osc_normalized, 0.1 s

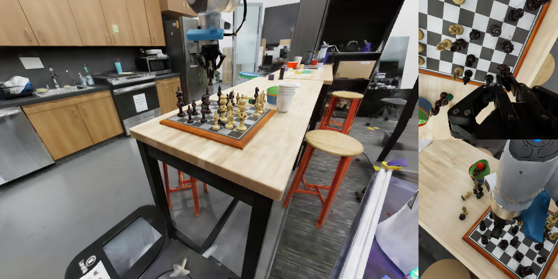R 719 -100 168, 6 -5 -100, 88 48 3, 20. Camera 152 424 271, 65 -58 -49, -67 -74 -3

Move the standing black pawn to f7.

[0.001, 0.000, -0.091, -0.001, 0.002, 0.008, 1.00]
